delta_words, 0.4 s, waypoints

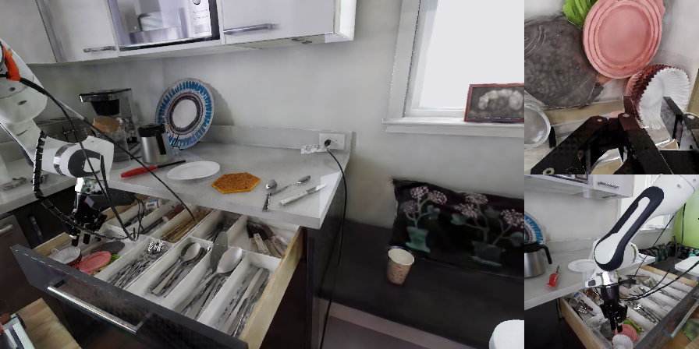R -629 496 697, -27 90 -34, -34 -42 -84, 33. Camera 412, -2 39 92, 100 6 0

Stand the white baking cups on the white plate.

R left 20 down 42 near 10 tipaway 1 tipleft 1 open 1
